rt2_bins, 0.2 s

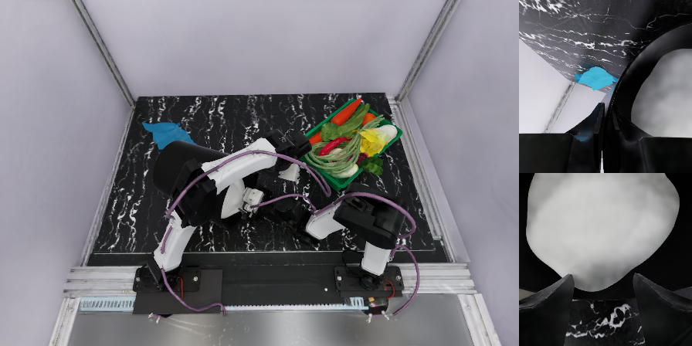R 233 69 78, 51 84 -21, 84 -42 35, 62. L 341 49 138, 46 30 -84, -88 24 -40, 8. Camera -183 8 936, 52 1 -86, 0 -100 -2

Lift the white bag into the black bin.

0 128 128 128 128 128 128 73 128 128 128 127 128 128 255
